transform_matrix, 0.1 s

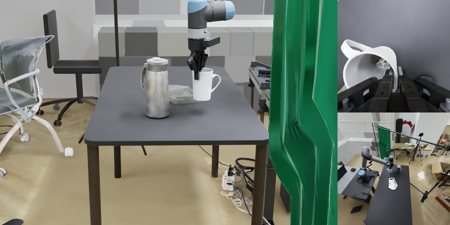R 446 389 173, -3 -5 -100, 50 86 -6, 6. Camera 418 2327 614, 7 -95 -30, -100 -8 1
matrix: -0.866 0.499 -0.032 0.446 0.500 0.864 -0.053 0.389 0.001 -0.062 -0.998 0.173; gripper: 0.006

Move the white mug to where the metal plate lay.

matrix: -0.866 0.498 -0.036 0.480 0.499 0.865 -0.055 0.466 0.004 -0.065 -0.998 0.161; gripper: 0.000
